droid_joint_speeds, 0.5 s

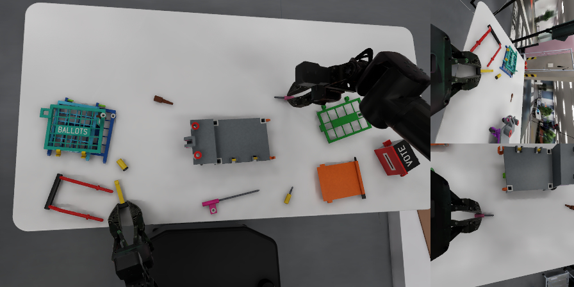R joints -73 -29 97 -56 -22 20 51, 570 -187 18, 8 25 -96, 100 -5 7, 11. L joints 28 52 -44 -113 37 -23 60, 270 283 10, 83 24 -50, 27 -96 -1, 21. Camera 300 194 843, 15 -18 -97, -3 -98 18

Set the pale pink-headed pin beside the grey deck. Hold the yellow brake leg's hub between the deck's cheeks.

[0.00, -0.01, 0.00, -0.02, -0.01, 0.02, -0.01, 1.00, 0.00, 0.00, 0.00, 0.01, 0.00, -0.01, -0.01, 1.00]
